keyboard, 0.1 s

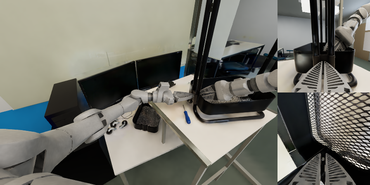R 327 441 544, -49 63 60, 1 70 -72, 13. L 281 443 550, 100 7 2, 2 0 -100, 3. Base. Head 13 36. Camera 548, -5 58 82, 100 9 0

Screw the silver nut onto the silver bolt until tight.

R> x10
